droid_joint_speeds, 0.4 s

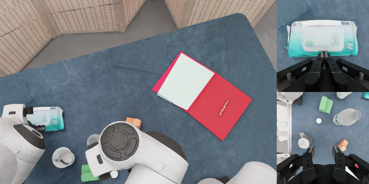R joints 46 -36 6 -155 4 119 -96, 214 21 273, 0 1 -100, 99 17 0, 42. L joints 14 6 -5 -158 -35 174 9, 413 350 65, 20 -4 -98, -18 -98 0, 1. Camera 154 0 1050, 30 -7 -95, -24 -97 0

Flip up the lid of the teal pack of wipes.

[0.00, 0.00, 0.00, 0.00, 0.00, 0.00, 0.00, 0.51, -0.05, -0.06, 0.08, 0.02, 0.21, -0.08, -0.19, 1.00]
